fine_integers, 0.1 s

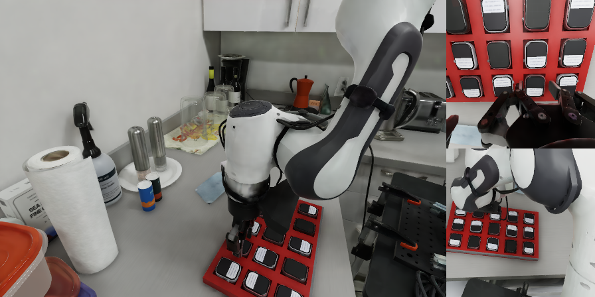R 433 344 34, -1 -1 -100, -21 98 -1, 56. Camera 248 645 483, 56 -67 -48, -76 -65 2
43293,34428,3410,3302,-31108,209,5576

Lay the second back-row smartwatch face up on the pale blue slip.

43833,34424,3081,3728,-31226,3,5552
